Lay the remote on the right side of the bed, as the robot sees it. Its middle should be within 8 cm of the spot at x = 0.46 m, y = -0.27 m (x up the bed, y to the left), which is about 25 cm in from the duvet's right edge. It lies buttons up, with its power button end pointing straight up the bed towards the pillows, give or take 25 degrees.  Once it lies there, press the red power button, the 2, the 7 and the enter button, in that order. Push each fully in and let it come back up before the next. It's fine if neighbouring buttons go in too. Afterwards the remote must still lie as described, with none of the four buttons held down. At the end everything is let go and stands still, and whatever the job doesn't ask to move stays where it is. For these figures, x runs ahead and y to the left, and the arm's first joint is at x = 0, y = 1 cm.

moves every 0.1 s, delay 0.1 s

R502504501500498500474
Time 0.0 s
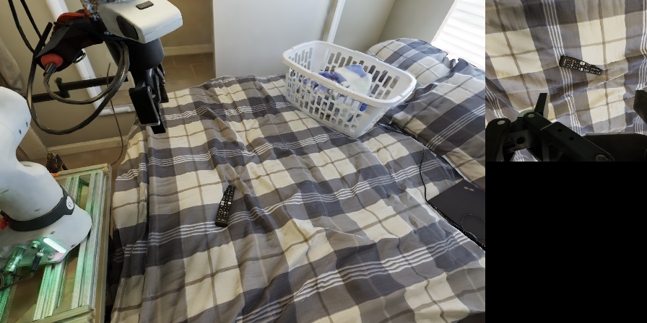C546 R465575348508599508485493599087e341510323

R504508503500495500474
R509519506499487501477
R515529510499480500486
R519538513499479501500
R522543514499479501500
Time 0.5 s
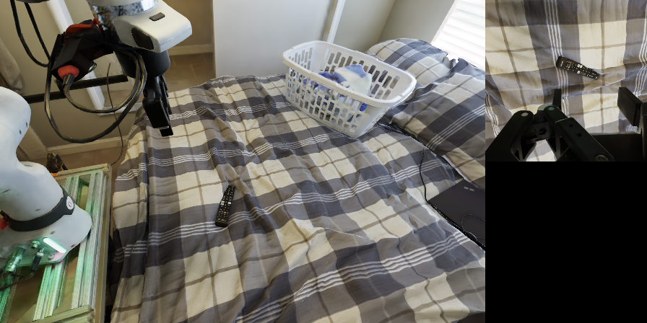C546 R467580349507599509474493596060e344508323

R523545513498480501500
R518532508498486500500
R518531508498486500500
R519532508499485499500
R521538510499483499500
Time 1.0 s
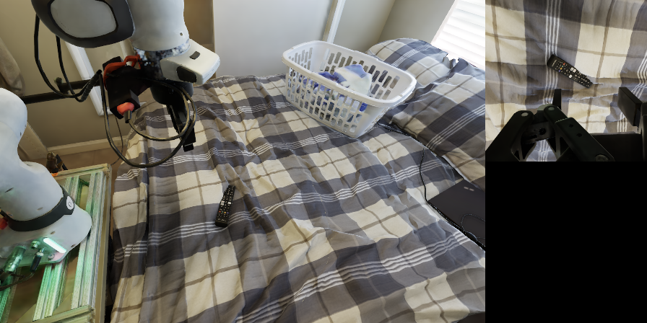C546 R472595354503600509456494590060e356502323

R516530507499487500500
R516532507498487500500
R518534508498485500500
R520539510499483499500
R516530507499487499500
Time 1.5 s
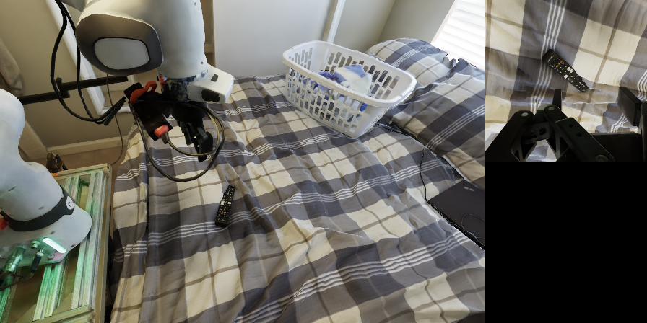C546 R477607358501600508441494581060e368499325

R516533507499487500500
R517535509499485500500
R520540511499483500500
R521544512499482500500
R522546513499482501500
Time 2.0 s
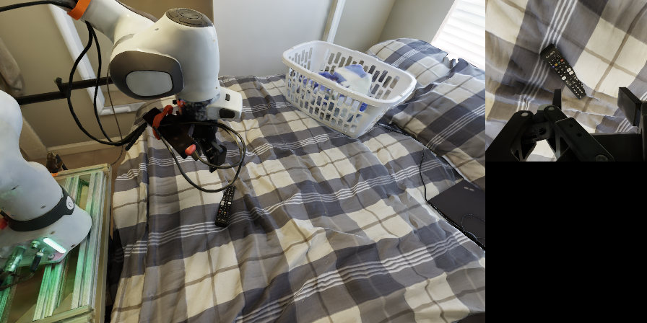C546 R482621360499600506428495569060e382497329

R523547513500482501500
R520533510500487500500
R520533510500487500500
R519535510500486500500
R520540511500484500500
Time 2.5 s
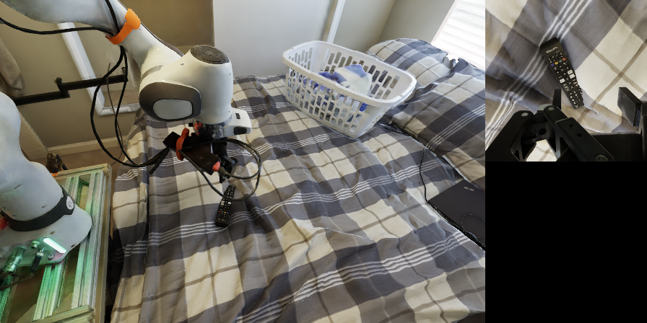C546 R486636364497600504416495554060e398498337

R517531509500488500500
R517535508500488500500
R517537509500486500500
R517542510500484499500
R516548511500483500500
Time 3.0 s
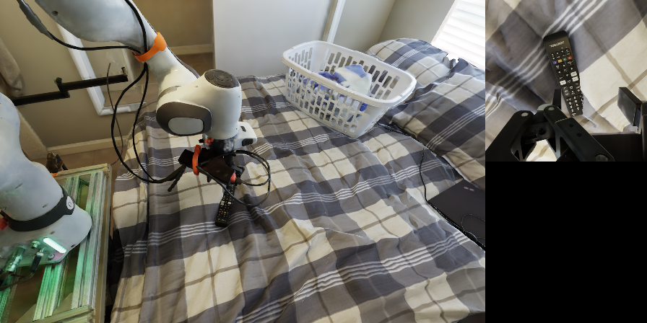C546 R489649366495600503408494539060e411502345

R515549510499483500500
R514546508499485500500
R514538506500488499500
R513531504501491499500
R512524503501493499500
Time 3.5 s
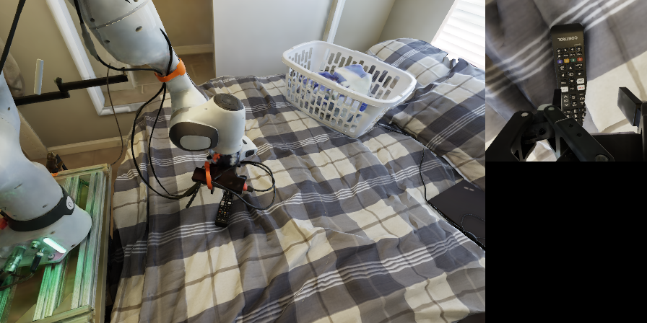C546 R491665368493600500403494522060e424510354

R511519502501495499500
R510515503502496499500
R509512503502497499500
R508510503502497499500
R508509502502498498500
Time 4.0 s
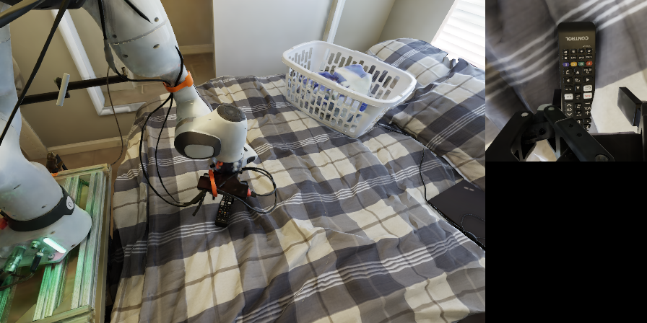C546 R492673369493600499402493516060e430515356

R507509502
R507509502
R506506502
R507504502
R507501502
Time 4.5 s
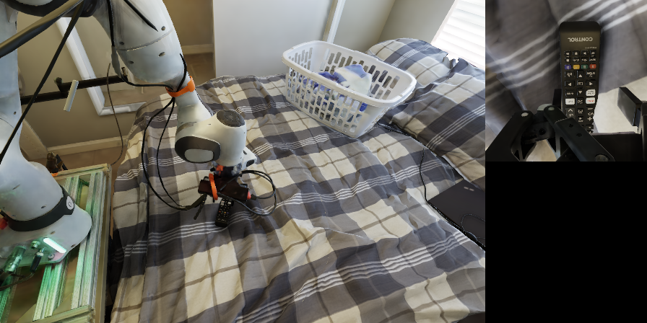C546 R492676369493600499401493515060e432517357

R507499502
R507499502
R507499502
R506499502
R504500501
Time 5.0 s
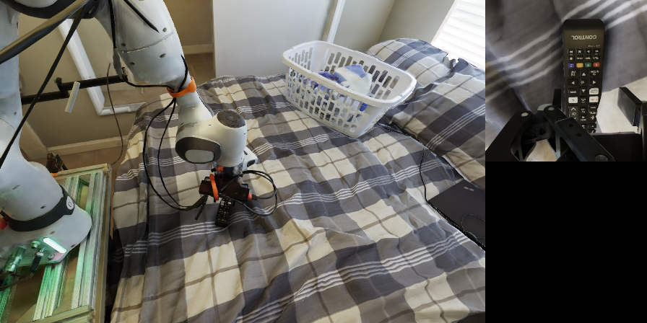C546 R493676369494600500401494515060e433517357

hold
hold
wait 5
R500503499
R500507499499500501500
R499511499
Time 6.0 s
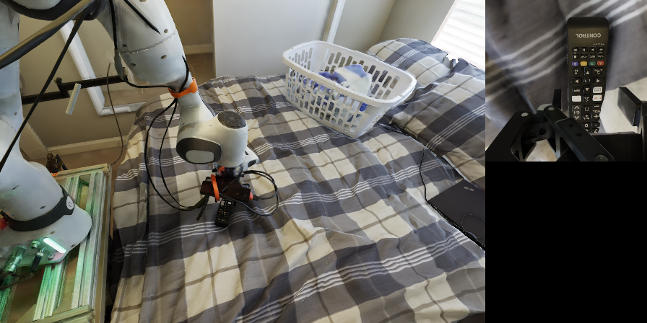C546 R494676369494600501401494514060e433517357

R499514499
R500514500
R500513500
R501510500
R501509500
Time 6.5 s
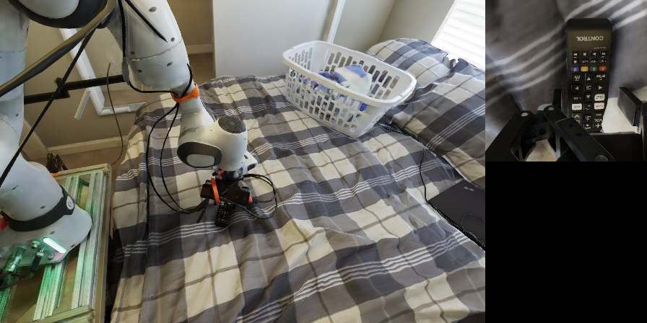C546 R493680369494600500401494514060e436520358

R501509500
R500508500
R500506500
R500503500
hold
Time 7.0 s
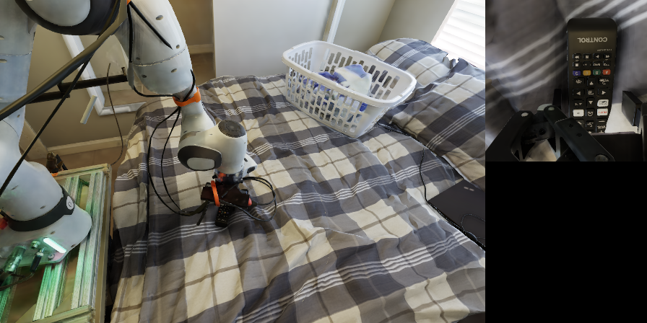C546 R493683369494600500401494515060e438522358

hold
hold
R501501500500500501460
R501501500500500501460
R500501500500500501460
R496502500500500501460
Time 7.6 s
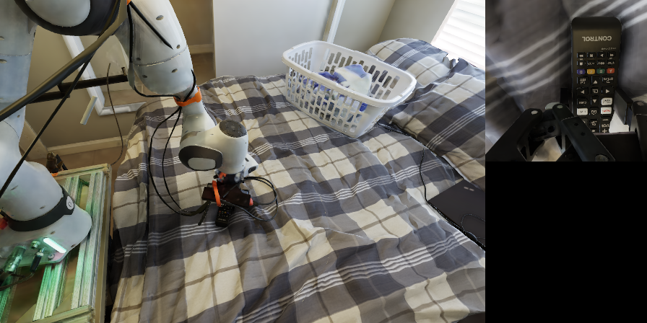C546 R494683369494600500401494515045e438522358

R496502500500500502460
R496502500500500501460
R496502499500500501460
R496502499
R496502499
R496502499
R496502499
R496498499
R496494499
R497484498
R498474496
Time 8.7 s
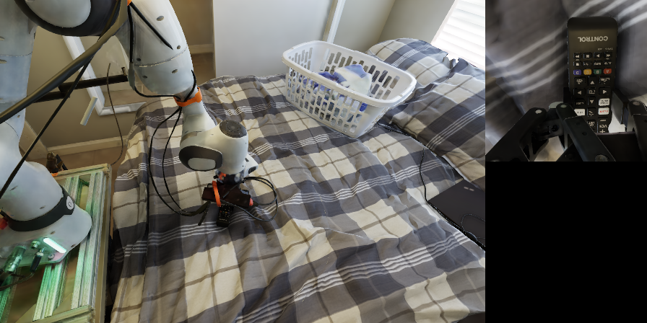C546 R494683369494600500401494515042e438522358

R501459489499502501490
R507444481500505499490
R514436471500511498490
R515433464500518497490
R515441460500521497490
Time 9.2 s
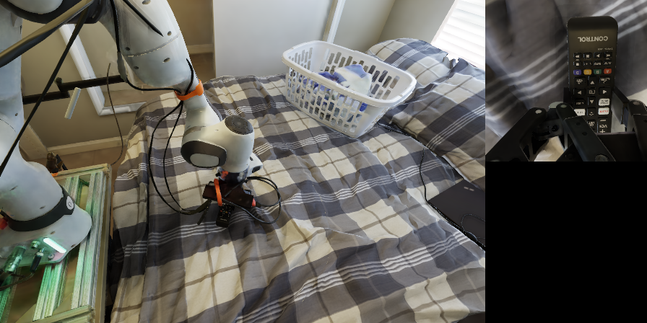C546 R496675364491600501403491520042e434517355

R514450457500523497490
R510461466500518497490
R511468465500519498490
R512471465500520498490
R512474470500517498490
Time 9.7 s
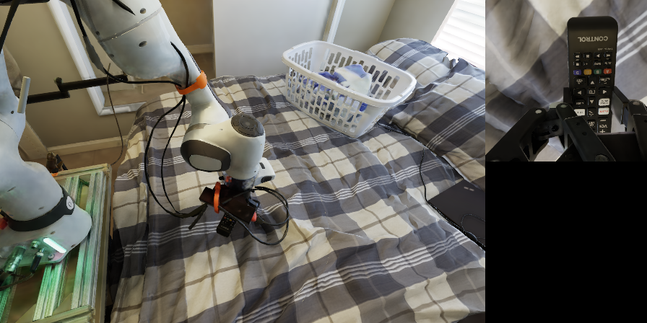C546 R501664349492600503410492543042e429511348

R516475467501518497490
R519475465502520497490
R518477470502518497490
R520479467501519497490
R522481464501520498490
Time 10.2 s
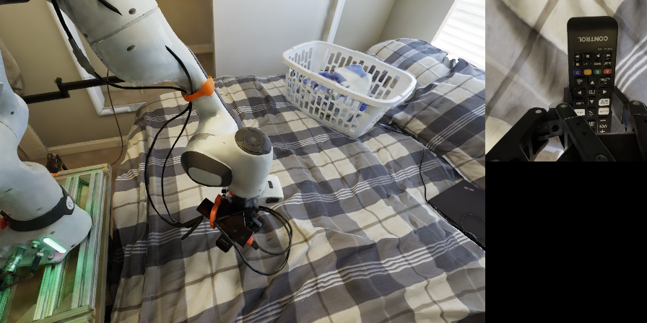C546 R504661336494600505421492560042e429511344

R520483470501518498490
R522487466501519498490
R524491463500521498490
R522493467500518498490
R524497464500519498490
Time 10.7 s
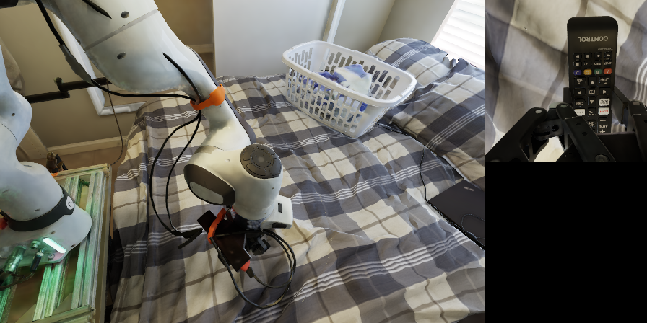C546 R509659323496600507435492576042e431512340

R525499462500520498490
R523499467500518498490
R523503468500518499490
R522506471500517499490
R521507474500516499490
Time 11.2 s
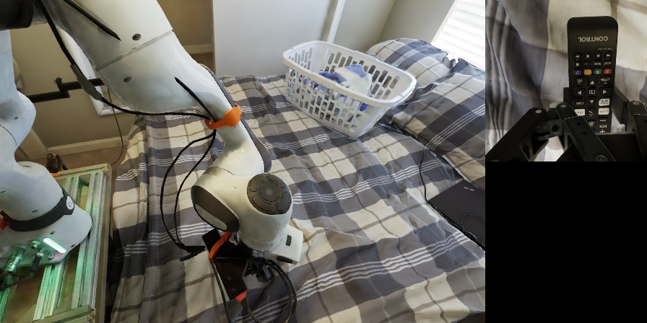C546 R514663311499600509452491587042e437516337

R519504478499513498490
R517504484499511498490
R515503490499509498490
R515502493499507498490
R515500494499506497490
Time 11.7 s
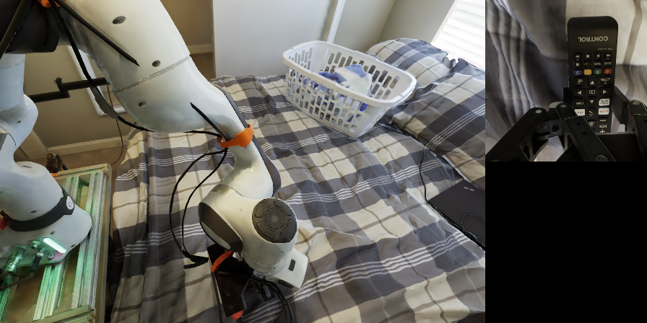C546 R515669305499600510463490593042e442521335

R515499494499506497490
R514497493499505497490
R514497493498504496490
R514498494498504496490
R514498494498503496490
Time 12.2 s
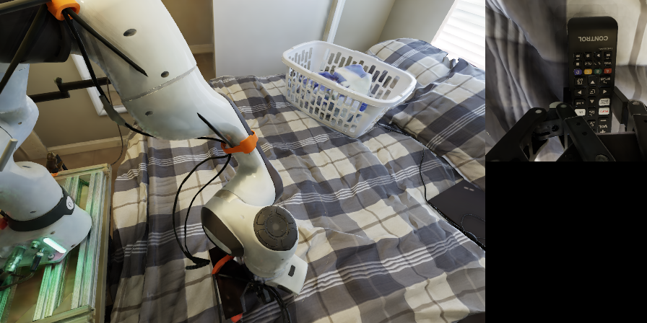C546 R516672305498599511466489594042e444523335

R514498494497503497490
R513497494497503497490
R513497494497502497490
R513497494497502497490
R513497494497502497490
R513497495497502497490
R511497496498502497490
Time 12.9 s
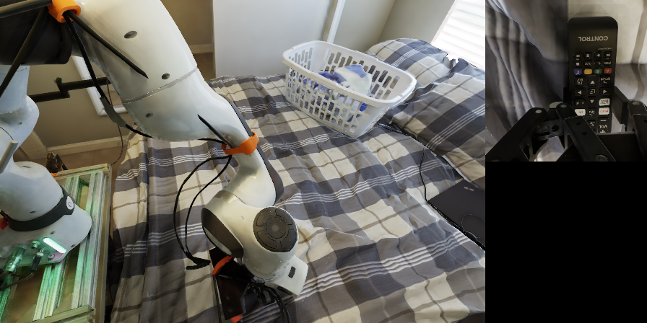C546 R517672304500599510468490594042e444523334

R507498498
hold
R498499500
R497499500
R496499500
R497499500
R496499500
R497499500
R496499500
R497499500
R497499501
R497498501500500501518
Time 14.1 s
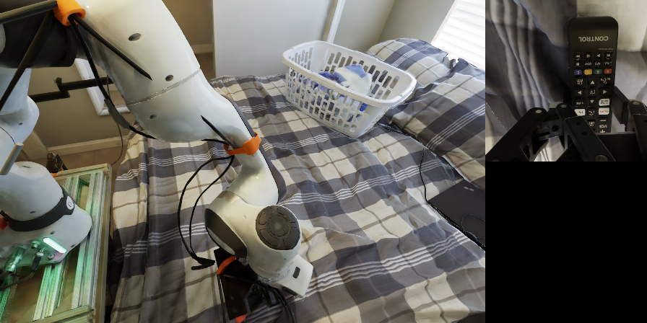C546 R520672303502600509469492595042e445524334

R497498501500499501518
R497498501500499501518
R498498501500499500512
R499497501
R500497501
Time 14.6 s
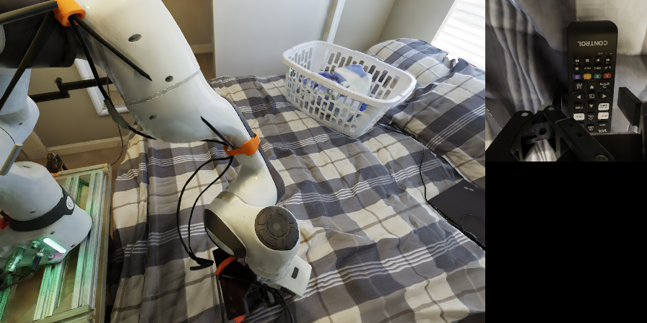C546 R519672303501600509469492595060e445524334

R501497501
R501497501
R500497501
R500497501
R499498501
hold
R499496500
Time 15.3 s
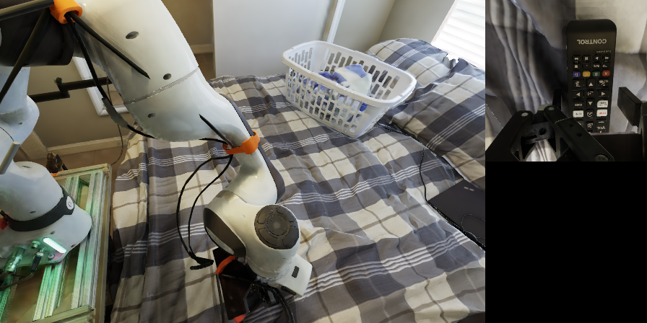C546 R519671304502600509469492595060e444523334

R500493500
R503483501
R505474502
R510468504
R513465506500502500500
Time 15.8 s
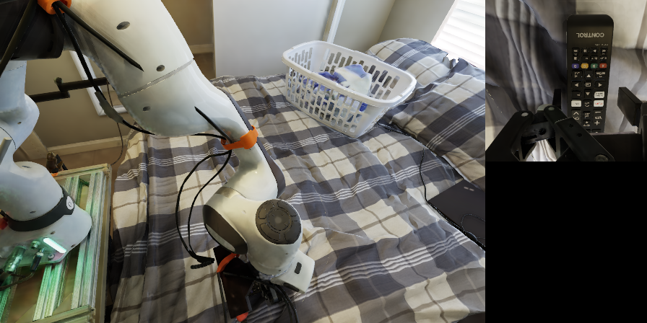C546 R521667304503600509466493594060e442521334

R520469509500503498460
R526474511500503496460
R530483512500502496460
R534491512500502495460
R535502512500502496467
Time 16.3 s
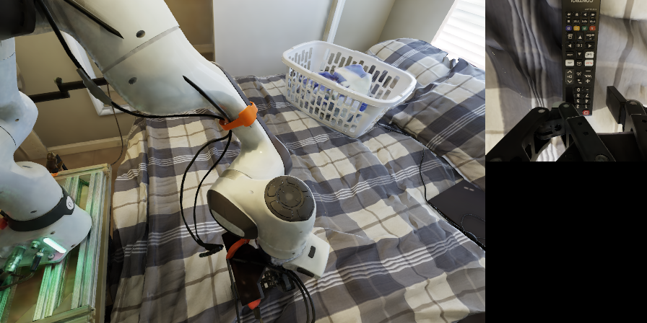C546 R528656307508599509466494594034e438517335

R535510511500503497476
R531515508500503498485
R527522504499503499495
R523525502499503499500
R520526501500504499500
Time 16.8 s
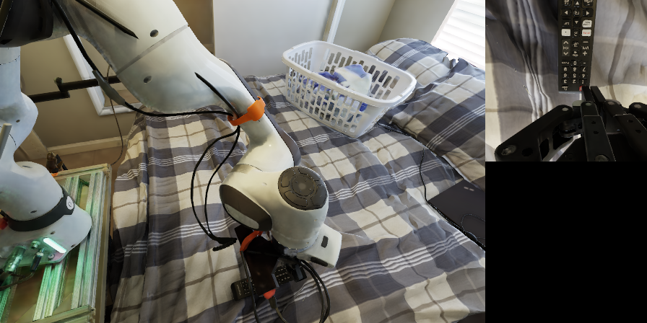C546 R535656311511599509465495593005e440519336

R519524501500504499500
R518522501500504499500
R517519500500503499500
R516518500500503499500
R515518499500504499500
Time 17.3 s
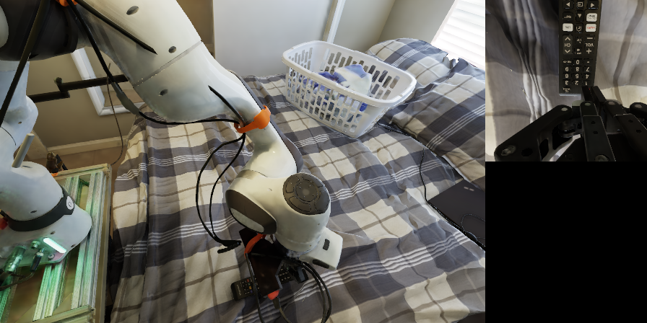C546 R537660311510599508465496594006e444523336

R514518499500504498500
R513516499501504498500
R512514499501503499500
R512511498501503499500
R512510498500503499500
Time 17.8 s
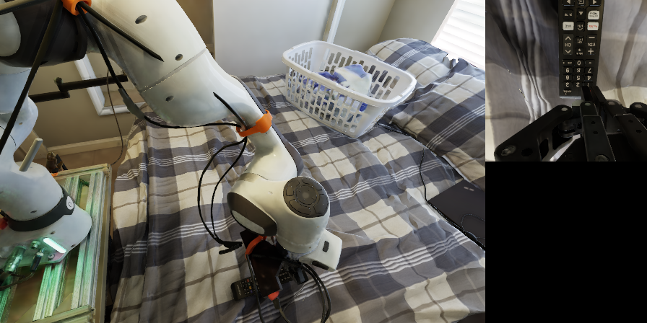C546 R537663311510599508466496594006e445525336

R511510499500503499500
R511510499
R510509499
R508507499
R505504500
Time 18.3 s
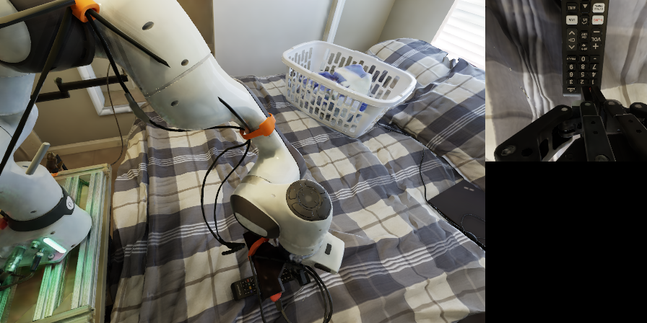C546 R540664311511599508467496594006e447526336

R502501500
hold
R499497501
R498497501
R498498501
R497498501
R497498501
R497498501
R497498501
R497498501
R497502501
R497506501
R498511501
R499514500
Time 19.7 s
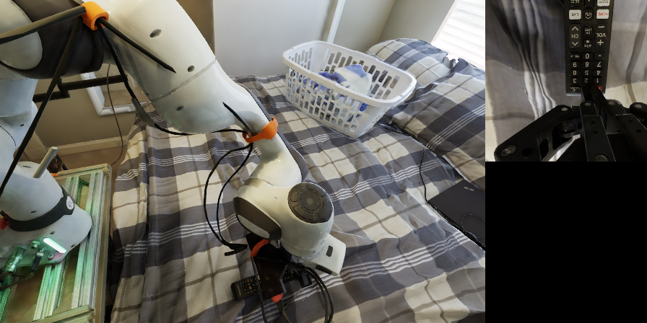C546 R541666311512599508468496595006e448528337

R500515498
R501517496
R501515495
R501514494
R501513494
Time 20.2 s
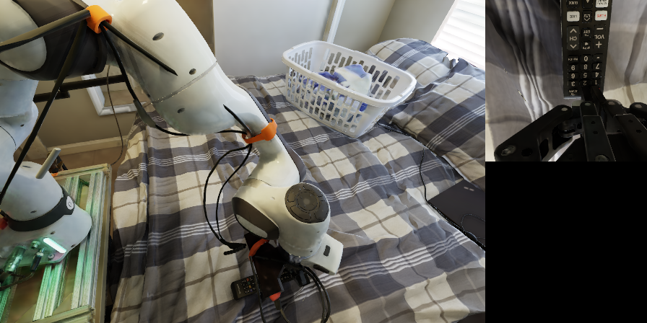C546 R540667312512599508469496595006e448528337

R501513494
R501498494
R501484494
R501477494
R500471495
R498473497500498501493
R494478498501498502493
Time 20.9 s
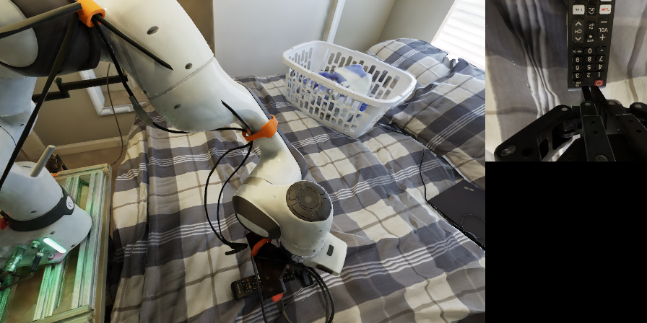C546 R542663310514599508469497595005e447527336

R490486498501498503495
R487493497500498503500
R487500496500498503500
R487504495500498503500
R490503495500498503500
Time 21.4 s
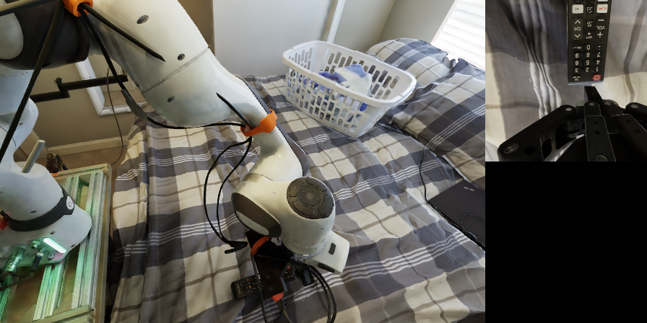C546 R541661310514599508469496595000e446525336

R492504495
R495505496
R496507497
R497509498
R498511498
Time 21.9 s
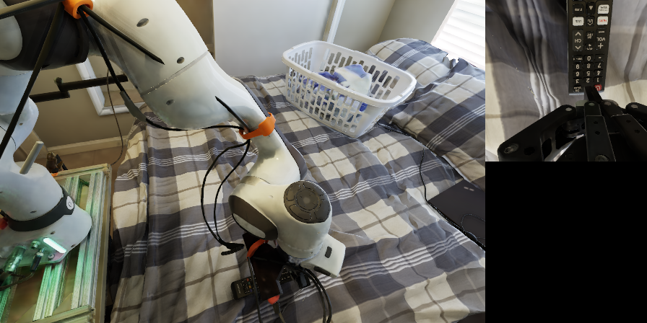C546 R539663309512599508470496595000e446525336

R499510498
R501508497
R502505497
R503503497
R503501497
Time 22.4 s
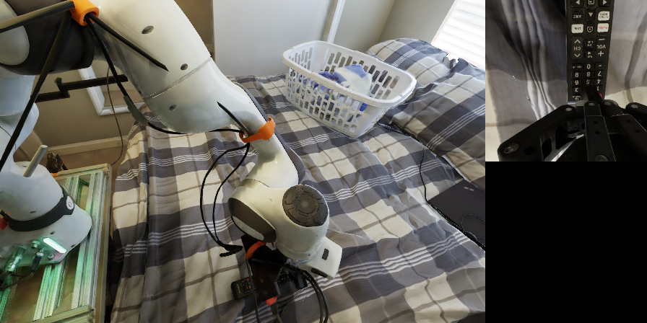C546 R538665310511599509469495595000e447526336

R503501497
R503501497
R503501498
R503501499
R502501500
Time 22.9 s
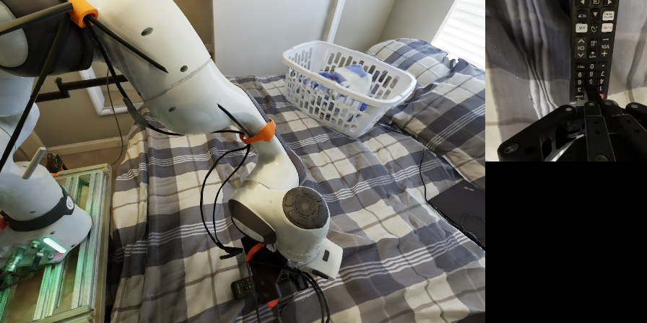C546 R539665309512599509468495595000e447526335

hold
hold
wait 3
R499503500
R499507500
R499512500
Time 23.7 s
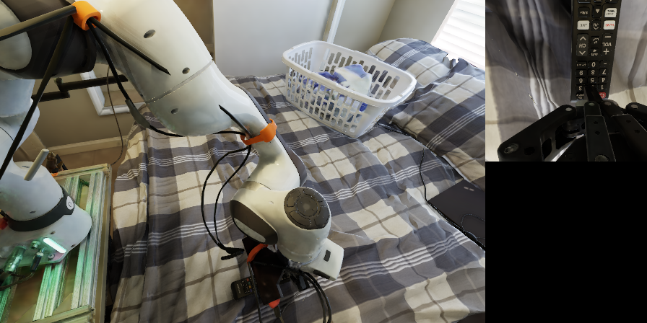C546 R539666309512599509468496595000e447527335

R500515500
R501515499
R500516500
R499515501
R499514501
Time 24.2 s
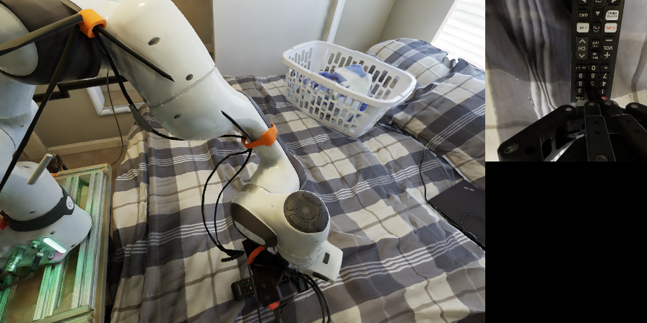C546 R539668309512599509468496595000e448528334

R499513501
R499513501
R499498501
R499482501
R499476501
R497470502
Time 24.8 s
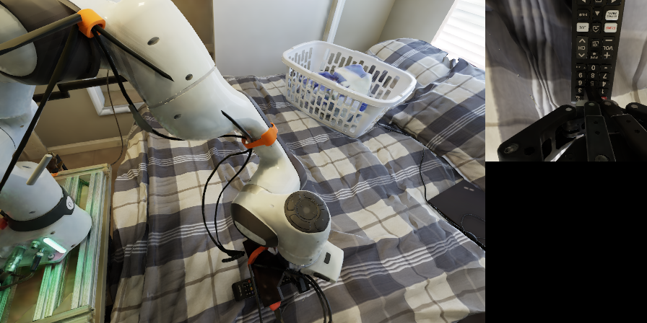C546 R540667308512599508467496594000e448528334

R493473503501501501514
R490477504501502502506
R484485504
R479492504501502502495
R476499505500502502500
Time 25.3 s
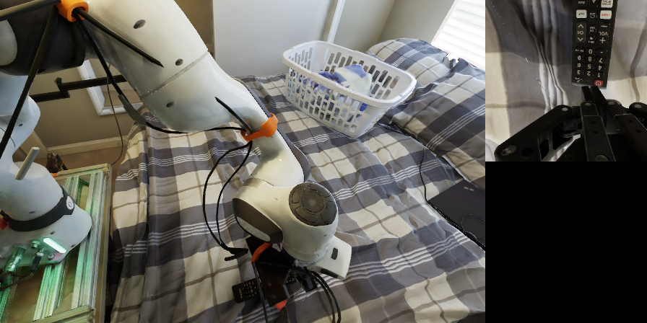C546 R541661308513599508466497594005e446525334

R477502505
R482500504
R486501504
R489501505
R491502505
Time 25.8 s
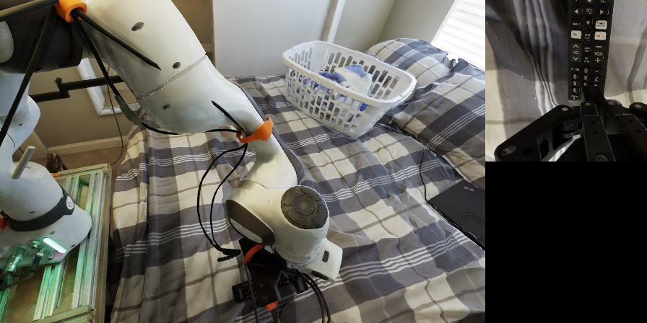C546 R537664307511599508467496594005e446525334

R492504505
R494506505
R495505504
R496504503
R496503502
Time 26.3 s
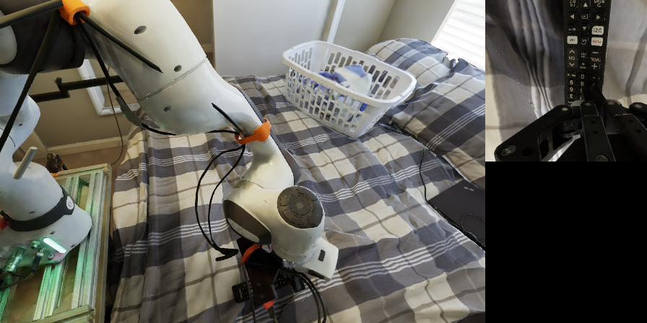C546 R536665308511599508467496594005e446525334

R496501502
R497500502
R497500502
R497499502
R497499502
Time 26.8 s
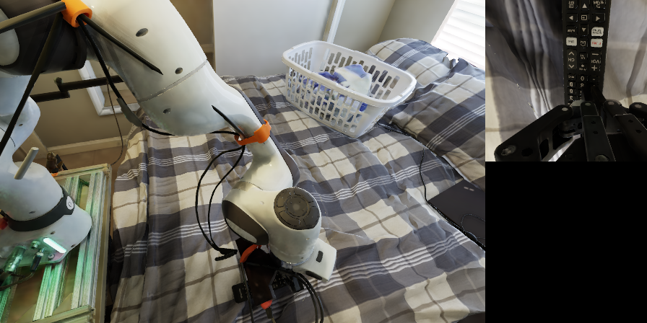C546 R536666308512599508468496595005e446525334

R497499501
R498498501
R498498501
R499498500
R499498500
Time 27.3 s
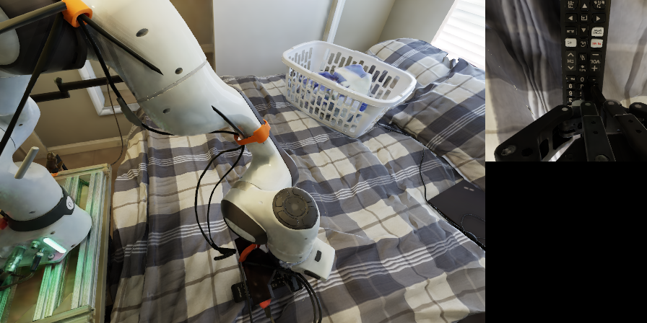C546 R535666309512599508468496595005e446525334

R500498499
R500498499
R501498499
R501498499
R501498500
hold
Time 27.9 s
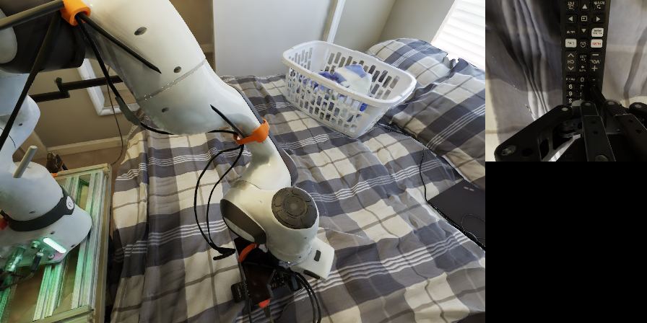C546 R535666309512599508468496595005e446525334

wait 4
R500505500
R500508500
R500513499
R501518499
R503520499
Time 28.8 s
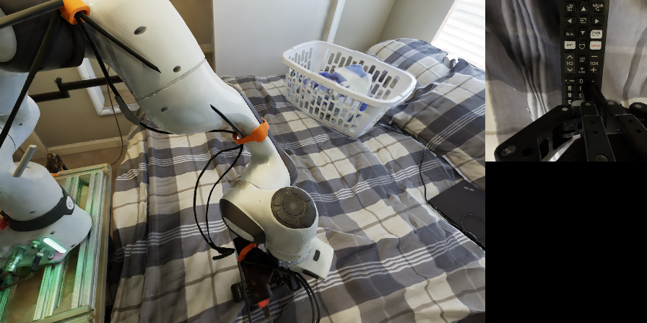C546 R534666309512599508468496595005e445525335

R504521499
R504519499
R504518498
R504517498
R504517498
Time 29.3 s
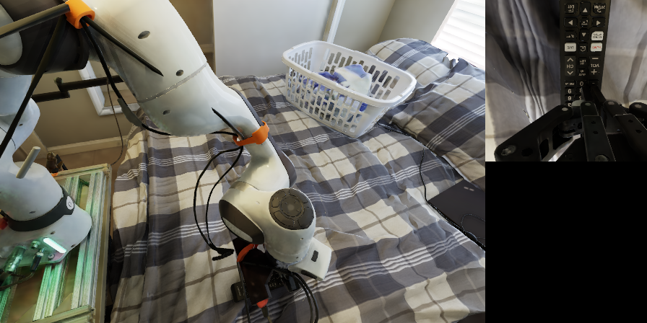C546 R534668309512599508468496595005e446525335

R504500498
R504484498
R504477498
R503471498
R496474497501500501494
R489479497501500502494
R474487492501500503500
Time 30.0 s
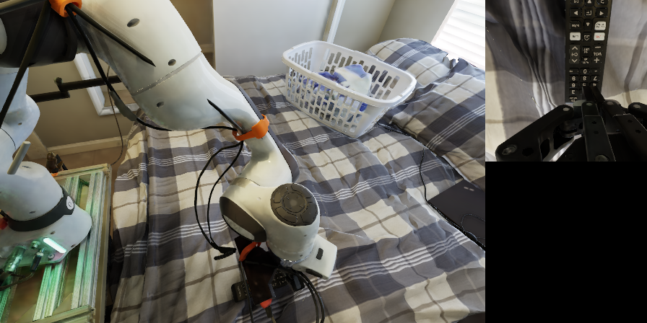C546 R536662308514599508468497595002e444523334

R464493489501500503500
R465495489
R468497489
R474497490
R478498492
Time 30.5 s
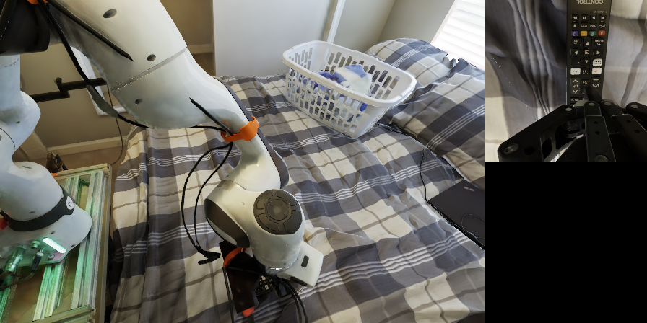C546 R526662304511599508468496595000e441520333

R482498494
R488497497
R493498500
R496499501
R497501501
